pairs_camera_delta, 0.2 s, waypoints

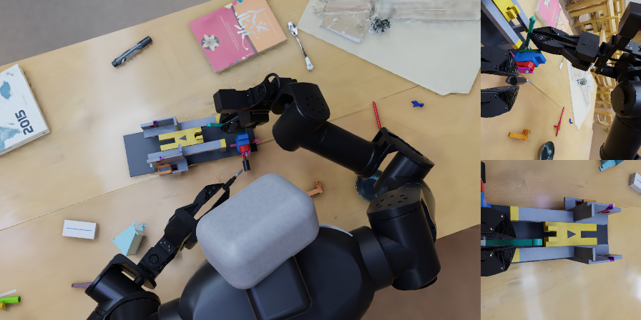R -44 -92 1343, -52 22 83, -18 -97 14, 8. L -40 71 1246, 61 -63 48, 75 66 -9, 11. Camera 1403, 0 -16 -99

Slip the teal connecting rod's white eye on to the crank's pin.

R: position x=-6 y=+4 z=-1 rotation rx=+0.2 ry=+1.9 rz=-0.8 grip=-8 | L: rotation rx=-0.1 ry=+0.0 rz=+0.1 grip=-11
